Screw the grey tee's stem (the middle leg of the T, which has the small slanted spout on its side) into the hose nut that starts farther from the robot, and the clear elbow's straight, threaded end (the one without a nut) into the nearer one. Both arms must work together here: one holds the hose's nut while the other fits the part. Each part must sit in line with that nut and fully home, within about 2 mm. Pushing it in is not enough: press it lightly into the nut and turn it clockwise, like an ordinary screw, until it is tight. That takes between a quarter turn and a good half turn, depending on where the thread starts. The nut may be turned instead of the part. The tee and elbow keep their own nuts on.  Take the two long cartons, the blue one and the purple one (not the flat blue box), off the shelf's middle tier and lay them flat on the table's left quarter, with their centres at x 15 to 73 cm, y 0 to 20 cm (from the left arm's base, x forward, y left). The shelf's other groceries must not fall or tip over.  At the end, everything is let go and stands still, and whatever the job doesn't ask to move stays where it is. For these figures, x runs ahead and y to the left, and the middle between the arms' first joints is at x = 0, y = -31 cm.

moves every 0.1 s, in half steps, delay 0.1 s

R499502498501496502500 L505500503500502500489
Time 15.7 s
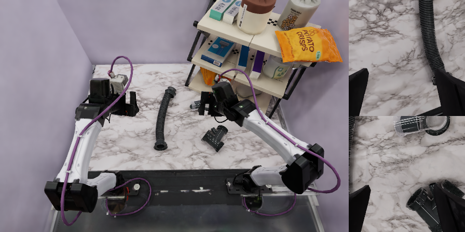C561 R540690365479571567597521509086 L451680361530567567595484473086

R499504498501492502500 L512502505502504499489
R495508497504482505500 L527504514503508500492
R490506498508472506500 L541504521506512500500
R486504499512460511500 L558506532510516499500
R482496500517452514500 L566504541514518498500
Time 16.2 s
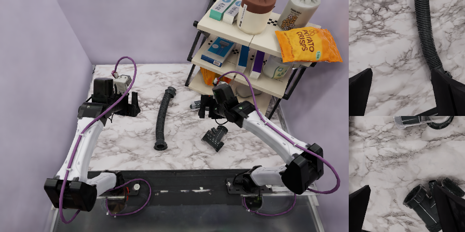C561 R541695363475574563597521514086 L455681361533568565594485469075

R476490502520446517500 L570502549516518497500
R472490500521442519500 L572498552517518496500
R469490500524438519500 L573496553519518497500
R467490499524438519500 L573492553520518496500
R468488496525438521500 L576490554522518495500
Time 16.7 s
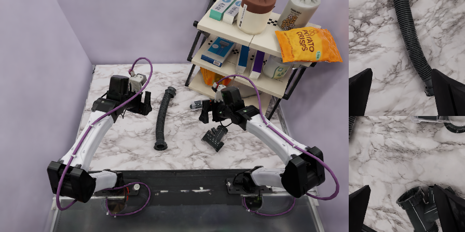C561 R540700361454570555588527539086 L468685367541567562589486456075

R468484496528438521500 L575486555523518494500
R471484493532440523500 L576482556523520494500
R473482489535442523500 L579478557525520495500
R477478485539444525500 L580474558526522494500
R480472485543446524500 L584466560528524492500
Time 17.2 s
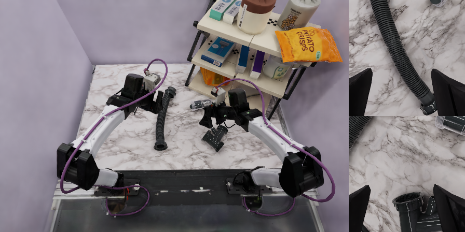C561 R538703359433560543570531565086 L480690373548565559583487446075

R483464486547448525500 L584462560529524491500
R484458484550448529500 L586462559529526491500
R485458482550448529500 L589464553528528492500
R486458480550448529500 L591464552526528491500
R485460479552448527500 L591464552526528491500
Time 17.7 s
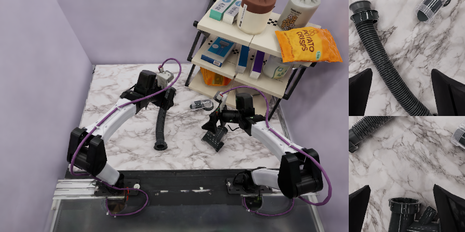C561 R539703356417544534548525584086 L494692380555561556576491436075

R485462476552450527500 L592466551526530491500
R488466476545454525500 L587466547526528491500
R489472478539460522500 L579466541524526491500
R490474482531466518500 L568464534524524491500
R490482485523474515500 L552460527521518490500
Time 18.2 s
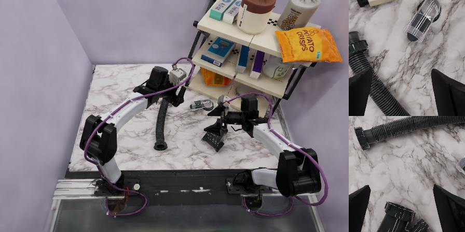C561 R538699354407527523526510596086 L506694387563558552567494426075

R491486486517480511500 L546460524519516492500
R494488490513484510500 L543462524518516490500
R497492490511486507500 L543464524518516490500
R497492490508488506500 L544468521516514491500
R497494490508490506500 L541468518515514493500
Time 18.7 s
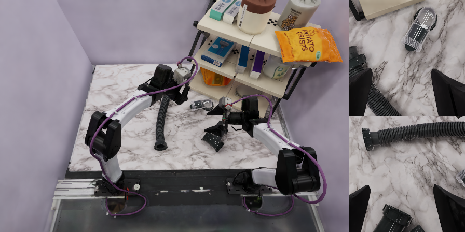C561 R538698353404522517519503598086 L511693390566555551563496422075

R496494493505492506500 L537464516516512491500
R498496494503494503500 L535462517516512491500
L534466519515512493500
L533466517514512491500
L530468514514512491500
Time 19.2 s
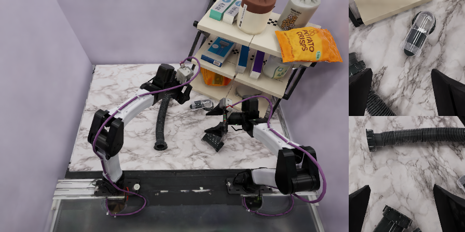C561 R537697352403520514515500599086 L514693391567555550561497421075

L525468508512510493500
L523466509512510493500
L523468509512508493500
L523468509512508493500
L521472509510506494500
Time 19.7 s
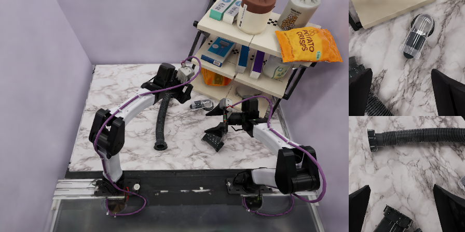C561 R537698351403520514514501599086 L515692392569553549559498419075

L514480507509506495500
R501496504 L507490505505502496500
R501496504
R501496504
R500496503 L497504500
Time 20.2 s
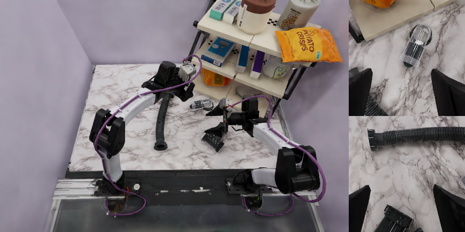C561 R537698351403520514514502599086 L518689393572549550557500417075

L496506498
L496506498
L496506498
L496506498
L496506498
L496506498
L496506498
L497506497
L497506497
L497506497
L496506498
L499506498
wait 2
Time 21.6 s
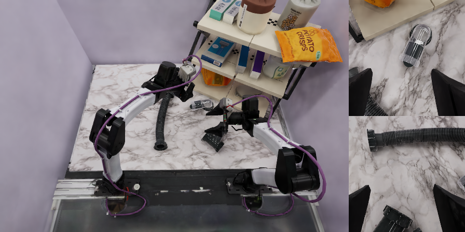C561 R537697351403520514514501599086 L518689392572549549557500418075

hold
L503506500501502504500
L508512501501506507500
L519528505503512516500
L535540507505520525500
L550548510508528535500
L559548511512534539500
L555552509515536542500
L545554507513534541500
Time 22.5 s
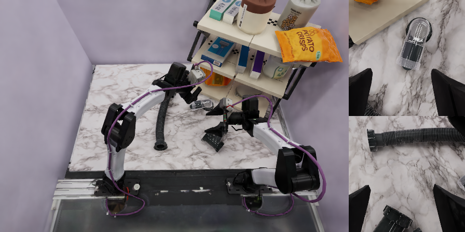C561 R537697351403520514514501599086 L526699394570559541546508411075

L528550502511530535500
L518542503510524531500
L511532504508520525500
L512522505510518521500
L513516503509516516500
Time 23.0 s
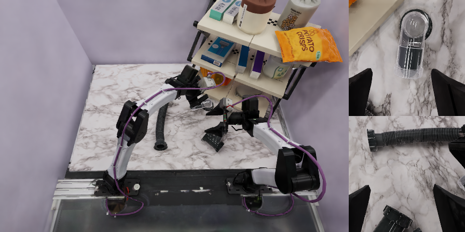C561 R537697351403520514514501599086 L532710395563570533530518406075

L511514501507514515500
L508506501506512510500
L508504504506510508500
L508504504506510508500
L511506504506510508500
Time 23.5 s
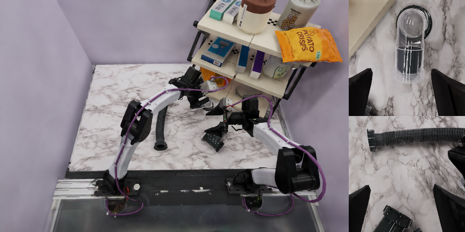C561 R537697351403520514514501599086 L533714395560573531523521405075

L513506503505510509500
L510502499505508506500
L507496499504506505500
L503490500504506502500
L504490502504504502500
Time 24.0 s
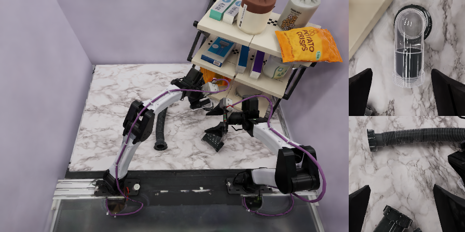C561 R537697351403520514514501599086 L534716395559575530521522405075

L504490502504504502500
L503490500504504502500
L504490502
L504490502
L504492502
hold
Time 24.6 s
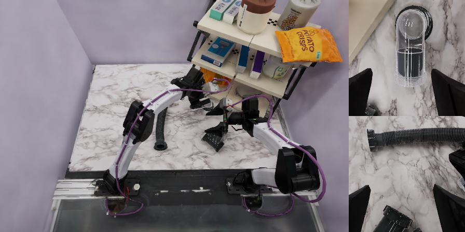C561 R537697351403520514514501599086 L535715396559575531519524405075

L499506498
L499506498
L499506498
L499504498
L499506498
L499504498
L499504498
L499504498
L499504498
L499504498
L499504498
L499504498
L499504498
L499504498
L499504498
L497510500
L497516500
L496530501500502500500
L495538507
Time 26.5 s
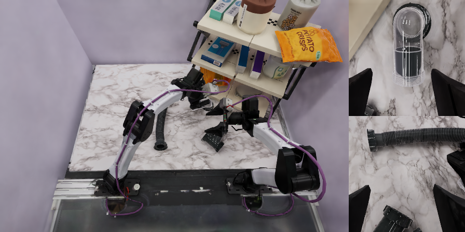C561 R537697351403520514514501599086 L534717395558576529518523404075

L499542511505502496500
L502540514506504495500
L507530518508504494500
L508514519509504492500
L508508519508504491500
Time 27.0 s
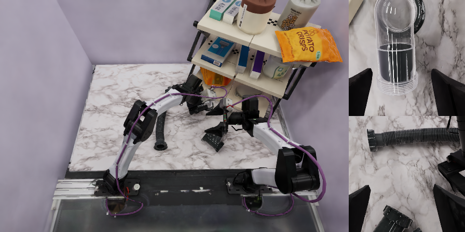C561 R537697351403520514514501599086 L533728393556578527517521404075

L508504519508504491500
L507506518506504492500
L506508516505502493500
L504508515505502493500
L503508513505502493500
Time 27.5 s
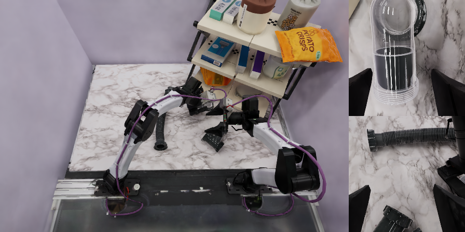C561 R537697351403520514514501599086 L533731394557577528517522404075

L503508513505502493500
L504502515505502493500
L504498515505502493500
L503498513503502495500
L502500512
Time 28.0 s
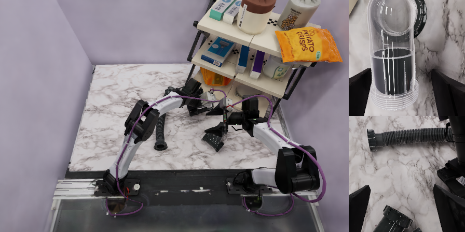C561 R537697351403520514514501599086 L533732394558576529517523404075

L501500510
L501500510
L501500510
L498500507
L497500505502502499460
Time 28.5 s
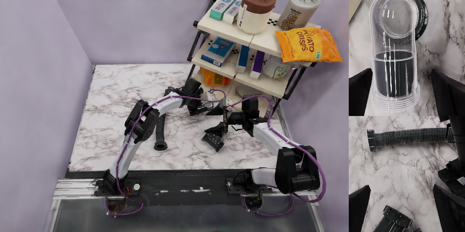C561 R537697351403520514514501599086 L534732395559575529517524404075

L497500505500500500460
L498500501500500500460
L500498500500500500460
L500498500500500500460
L500498500500500500460
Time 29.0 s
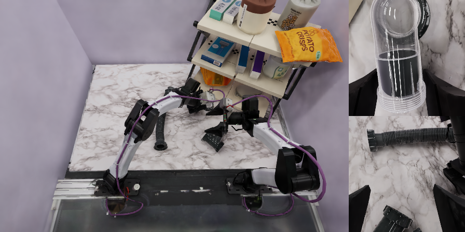C561 R537697351403520514514501599086 L534733395560575529516524404053

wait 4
L497490497
L496480493
L490456482
L484434472
L479408460499502498490
L476382452500504497490
L485374460505504493490
L487366456507508489490
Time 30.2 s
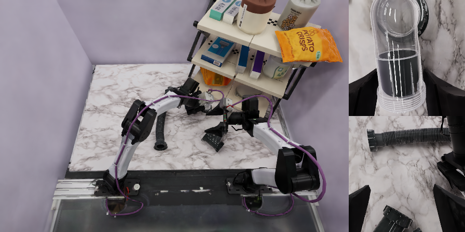C561 R537697351403520514514501599086 L530728391558577526516521404053

L485370448507510486490
L485394448504512489490
L480398439505514488490
L479400434506518485490
L479410437506518485490
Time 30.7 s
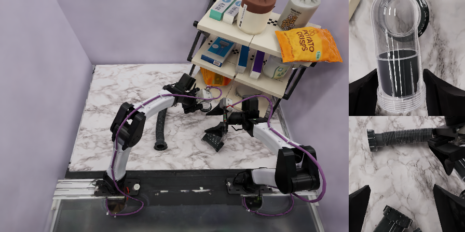C561 R537697351403520514514501599086 L526715383562575524512521403053

L477408433507522481490
L475408430508524478490
L477424438507520481490
L480434439509520477490
L484448440509520477490
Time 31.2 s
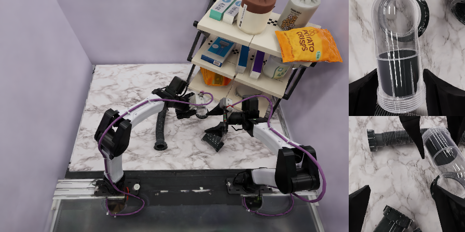C561 R537697351403520514514501599086 L520708371568572517503520402053

L484462440509520479490
L490464454510518478490
L500462469513516478490
L501464476513514478490
L505462481513512481490
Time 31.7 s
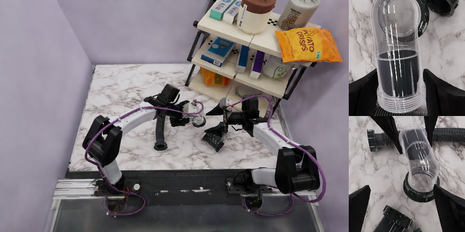C561 R537697351403520514514501599086 L515710360572569510496518402053

L506460485513510481490
L507458489513510481490
L505460488511510483490
L505462488511508483490
L504464486511508485490
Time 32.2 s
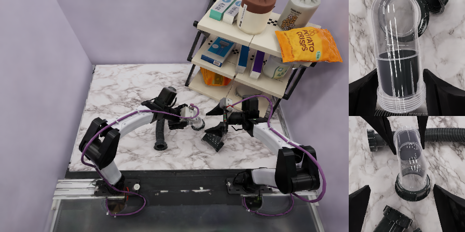C561 R537697351403520514514501599086 L513711358575566507493519402053

L505460488511508485490
L509456495511506485490
L512454498511506485490
L510456499510504487490
L509458498510504487490
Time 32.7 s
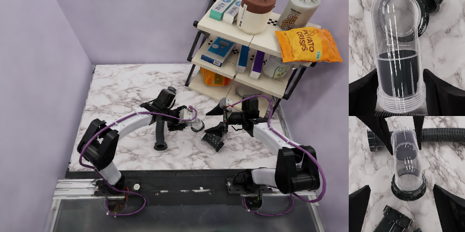C561 R537697351403520514514501599086 L513712356576565507492520402053

L509458498508504488490
L507462499509504489490
L506474500506502492490
L504490502
hold
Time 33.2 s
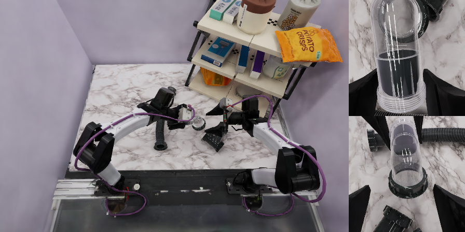C561 R537697351403520514514501599086 L514706356580560508491525404053

L499508498
L499508498
L499508498
L499506498
L499506498
L499506498
L499506498
L500504500
L498504501
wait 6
R496500501
R490500503502498499500
R478498508502494496500
R468496511502492493500
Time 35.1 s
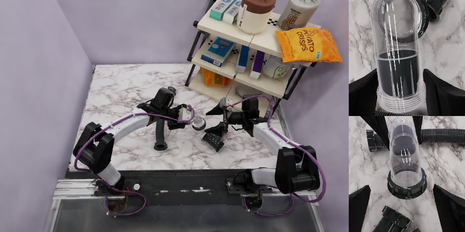C561 R537697352403519514514500599086 L514706356580560508491525404053

R451498513502490490500
R445506512503492487500
R447518511500496487500
R453522513499502490500
R460518515499504493500
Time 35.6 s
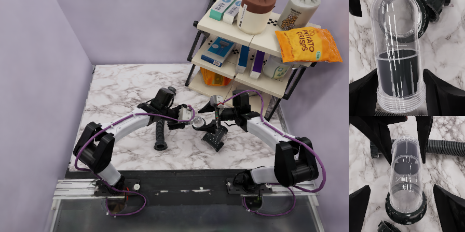C561 R528696353403522505505497600086 L514707356580560508491525403053

R474512516500506494500
R479510515500508494500
R480508514500508494500
R478508514500506497500
R476510512500506497500
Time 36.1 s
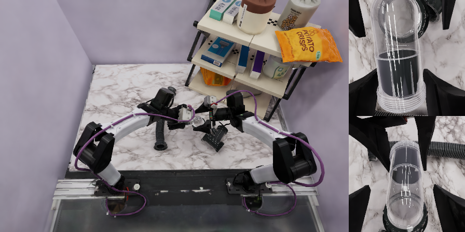C561 R523697354403523505504497600086 L514707356580560508491525404053

R479510512500506497500
R481510511500506497500
R482510510500506497500
R486510509499506496500
R491510508499506496500
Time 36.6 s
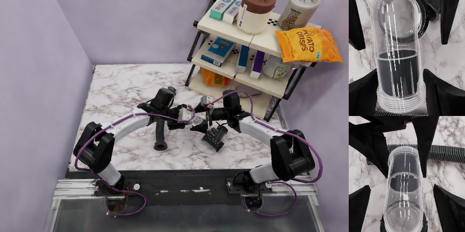C561 R520698354403523505504497600086 L514707356579560508491525403053

R494508508499506496500
R496508508500506497500
R495508507500506497500
R495508507
R497508505
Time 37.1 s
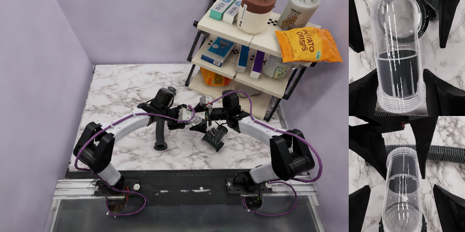C561 R519698355403523506506496600086 L514707356579560508491524403053

R500508503
R501506502499502498460
R500504500499500498460
R500502497499500498460
R500502497500500500460
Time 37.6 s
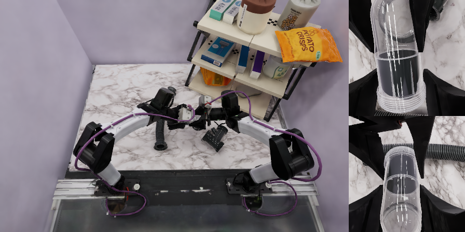C561 R518699355403525508507497600047 L514707356579560509492525403053

R502502499500500500460
R502502499500500500460
R502502499500500500460
hold
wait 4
L502500499500502500522
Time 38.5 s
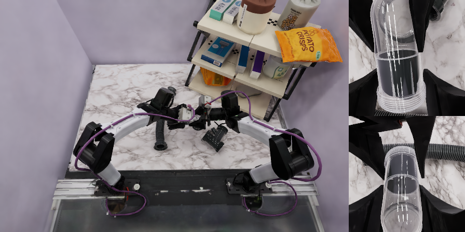C561 R518699355403525508507497600046 L514707356579560509492525403053

L502500499500502500522
L503500497500502500521
L500504494
R498496501 L499508493
R498496501 L498508494
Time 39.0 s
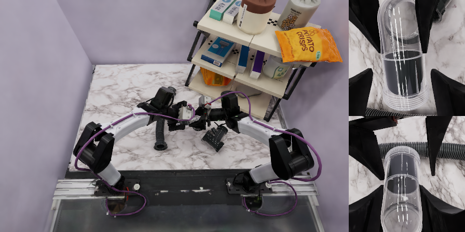C561 R519699355404525508508497600046 L514706357580560509492526404074

R498496501 L498508494
R498496501 L498508494
R498496501 L498508494
R498496501 L489500493
R498496501 L479494494
R498496501 L462480492497500503500
L445464494498498501500
R495502497506498495490 L437452493494492502512
R491508492511496491490 L438440492493488501512
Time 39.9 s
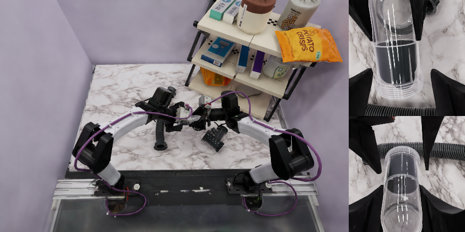C561 R519699355404525508508497600046 L509706355578562506492520402076

R482518484519494482490 L450448487485482504508
R476526478525492474490 L457462486477476506500
R475532477531492466490 L462474485469468510500
R476530478536492462490 L460482487463462512500
R477526482542494460490 L460482489463458515500
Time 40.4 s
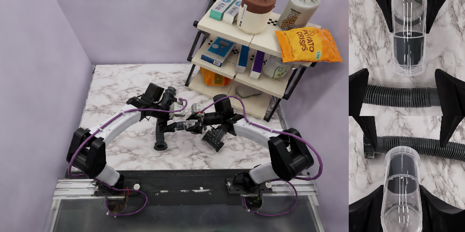C561 R514705350407536505500487599046 L502702353575566506501508400085

R477524485545494460490 L457484492464456517500
R478524487546494461490 L457490492463456518500
R481524490546494461490 L454496492461454519500
R486518493547494463490 L457500492463454521500
R488514495549494462490 L458504493464452522500
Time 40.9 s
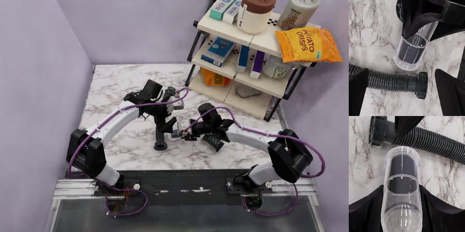C561 R507713343416554508487466593046 L497699350569573505522487403085

R493506495547492463490 L460508492467452525500
R497498497549490464490 L460510492468450527500
R505492496547488466490 L461508494468448527500
R509488495547486466490 L461508494468448527500
R509484492547484466490 L461508494471448527500
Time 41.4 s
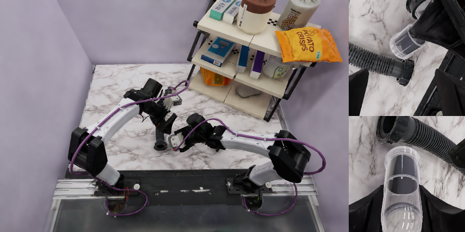C561 R505717338428568515469449580046 L492701347558581505546472416085

R509476492548482467490 L462508492472450529500
R506472492550482469490 L462510492475448529500
R506472492550482469490 L465510493476448531500
R508472494550482469490 L469514492479448531500
R509472492550482469490 L473516489480448532500
